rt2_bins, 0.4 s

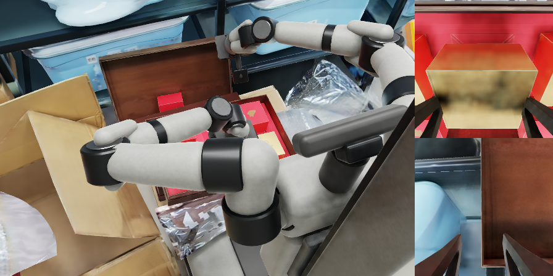R 602 -66 124, 57 -13 -81, 15 99 -5, 42. L 299 53 78, 16 6 -98, 3 100 7, 76. Camera -263 322 1082, 51 -19 -84, -34 -94 0

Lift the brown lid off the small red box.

0 128 128 128 128 128 128 138 128 129 123 128 128 128 49
